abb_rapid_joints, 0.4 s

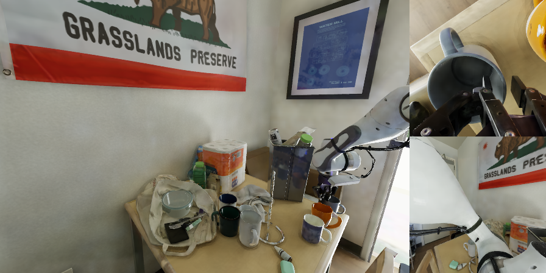R joints -28 33 -11 -111 4 143 -11, 480 -395 80, -4 -4 -100, 51 86 -5, 30. Camera 279 604 604, 75 -62 -22, -63 -78 1
MoveAbsJ [-28.4,32.9,-10.6,-111.1,3.9,143.3,-10.7], vmax, fine, tool0;
g_MoveTo 30.1;

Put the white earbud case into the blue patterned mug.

MoveAbsJ [-26.5,21.8,-12.1,-117.8,1.8,140.0,-8.2], vmax, fine, tool0;
